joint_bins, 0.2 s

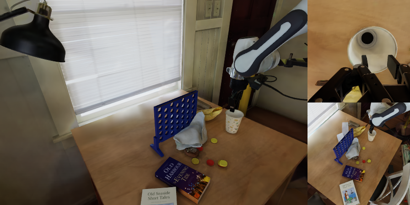R joints -39 13 1 -130 0 144 -21, 427 -330 140, 0 0 -100, 28 96 0, 38. Camera 444 526 605, 41 -78 -47, -90 -43 -6

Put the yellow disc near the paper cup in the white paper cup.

132 127 135 126 125 130 130 111
